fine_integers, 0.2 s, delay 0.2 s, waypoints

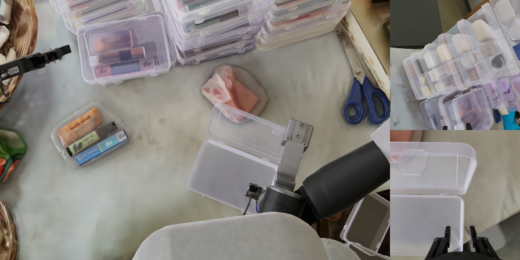R 170 -117 43, 16 -9 -98, -52 -85 -1, 31. L 479 222 135, 34 -81 -48, -25 -57 78, 31. Camera 108 35 1142, 18 -3 -98, -17 -99 0
16951,-11656,4256,29716,-8351,2776,3097,47856,22160,13531,21175,-757,5335,3054

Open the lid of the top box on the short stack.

16721,-11820,2456,29679,-8340,2674,2576,49395,20477,12731,19075,3382,2267,3032
